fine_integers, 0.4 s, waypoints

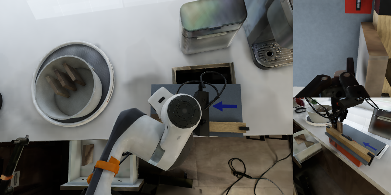R 509 -144 161, 3 12 -99, -100 -4 -4, 40. Camera 456 -173 881, 17 17 -97, 9 -98 -16
50926,-14421,16072,-21886,20961,944,4031

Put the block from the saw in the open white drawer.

51181,-15410,16105,-19243,18268,6029,3972
